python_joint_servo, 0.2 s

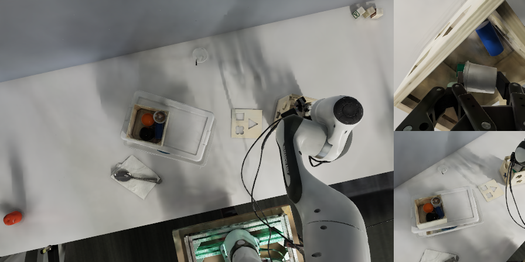R joints -13 15 -18 -115 -2 137 42, 529 -339 98, 5 -16 -99, 94 33 -1, 49. Camera 519 84 963, 4 0 -100, -21 -98 -1
arm.servo_j([-0.235, 0.254, -0.319, -2.006, -0.032, 2.385, 0.727])
arm.gripper.move(0.049)

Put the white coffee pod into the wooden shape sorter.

arm.servo_j([-0.247, 0.276, -0.314, -2.014, -0.007, 2.416, 0.705])
arm.gripper.move(0.009)
